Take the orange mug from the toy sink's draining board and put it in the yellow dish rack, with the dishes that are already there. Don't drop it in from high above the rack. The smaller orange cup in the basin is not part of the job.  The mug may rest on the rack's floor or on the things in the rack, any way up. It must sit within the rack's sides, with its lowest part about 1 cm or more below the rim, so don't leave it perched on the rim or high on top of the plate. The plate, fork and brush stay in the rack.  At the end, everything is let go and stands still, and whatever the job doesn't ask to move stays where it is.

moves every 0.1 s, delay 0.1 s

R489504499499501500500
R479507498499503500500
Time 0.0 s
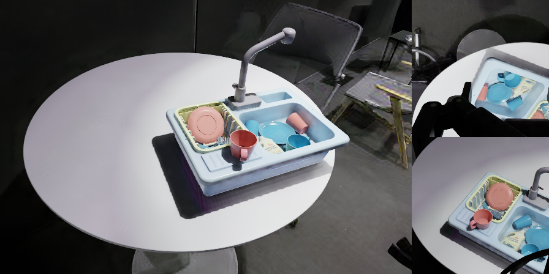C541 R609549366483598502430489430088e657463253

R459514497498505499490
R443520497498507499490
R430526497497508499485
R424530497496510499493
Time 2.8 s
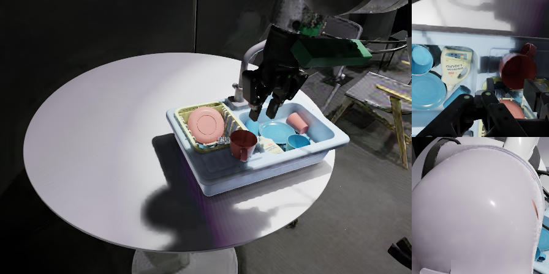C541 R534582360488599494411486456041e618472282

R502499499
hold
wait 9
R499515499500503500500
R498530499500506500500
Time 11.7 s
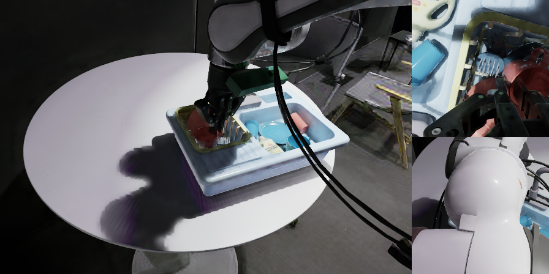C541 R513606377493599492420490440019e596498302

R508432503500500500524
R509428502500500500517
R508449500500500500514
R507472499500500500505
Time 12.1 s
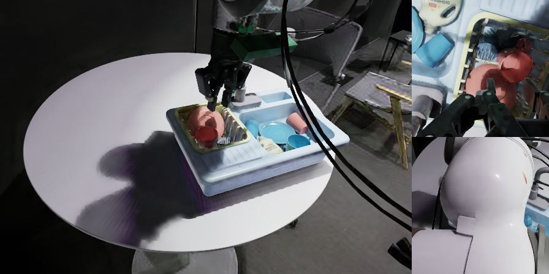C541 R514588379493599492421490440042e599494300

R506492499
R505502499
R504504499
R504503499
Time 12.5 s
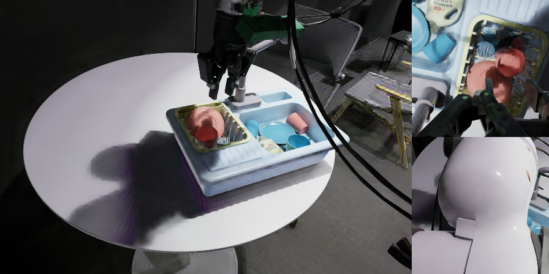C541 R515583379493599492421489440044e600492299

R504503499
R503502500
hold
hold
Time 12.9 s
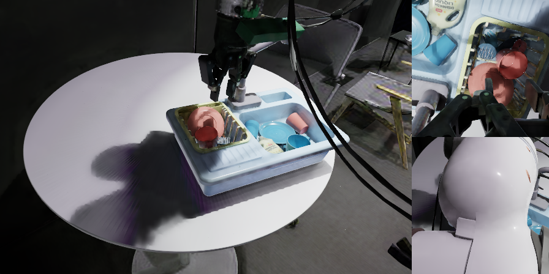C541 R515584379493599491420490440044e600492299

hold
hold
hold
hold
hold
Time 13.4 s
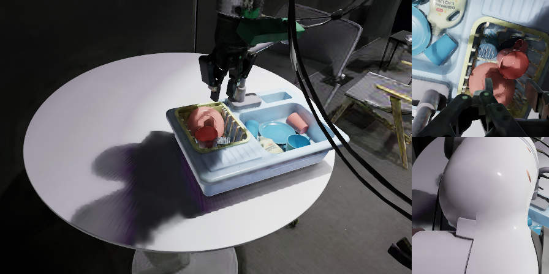C541 R515584379493599492420490440044e600492299

R500498499
R500498499
R500498498
R500499499
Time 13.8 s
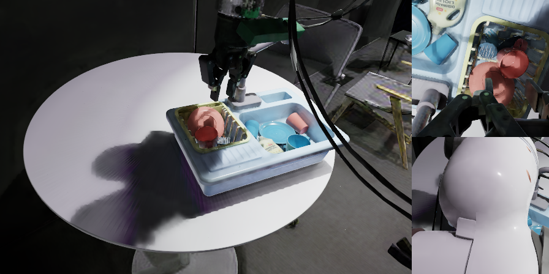C541 R515583379493599492420490440044e601492299

hold
hold
hold
hold
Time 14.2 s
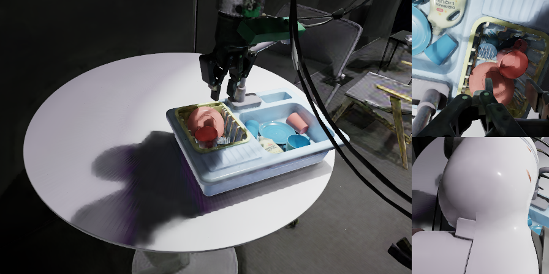C541 R516583379493599492420490440044e601492299

hold
hold
hold
hold
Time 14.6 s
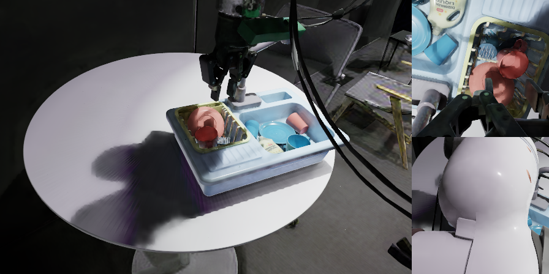C541 R516583379493599492420490440044e601492299

hold
hold
hold
hold
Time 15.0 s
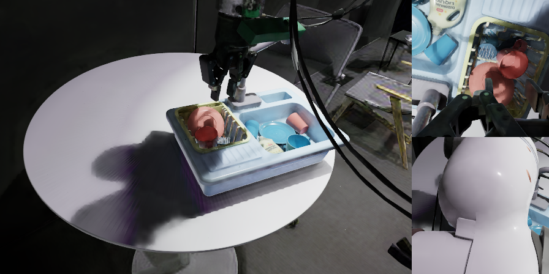C541 R516583379493599492420490440044e601492299

hold
hold
hold
hold
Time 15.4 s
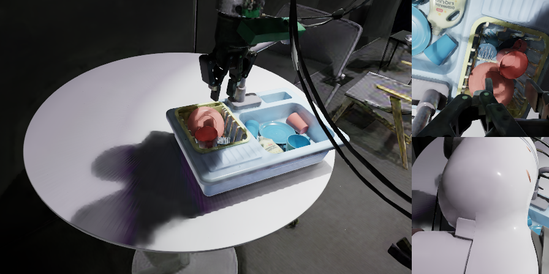C541 R516583379493599492421490440044e601492299

done
